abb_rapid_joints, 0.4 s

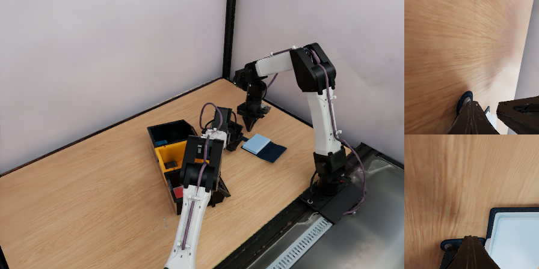R joints -7 118 85 -63 -7 72, 357 -326 32, -8 14 -99, -98 -19 5, 0. L joints -52 157 125 -4 21 -74, 368 -283 13, 18 -81 -56, 8 -55 83, 0. Camera -245 431 796, 58 -50 -64, -65 -76 0
T_ROB_R: MoveAbsJ [-6.5,117.9,84.8,-62.7,-7.3,71.9], vmax, fine, tool0;
T_ROB_R: g_MoveTo 0.0;
T_ROB_L: MoveAbsJ [-52.1,156.8,125.1,-4.4,20.5,-74.3], vmax, fine, tool0;
T_ROB_L: g_MoveTo 0.0;

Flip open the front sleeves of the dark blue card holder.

T_ROB_R: MoveAbsJ [-6.2,118.3,83.4,-60.9,-7.0,72.8], vmax, fine, tool0;
T_ROB_L: MoveAbsJ [-52.3,158.3,124.9,-7.0,20.2,-74.2], vmax, fine, tool0;
T_ROB_L: g_MoveTo 0.3;
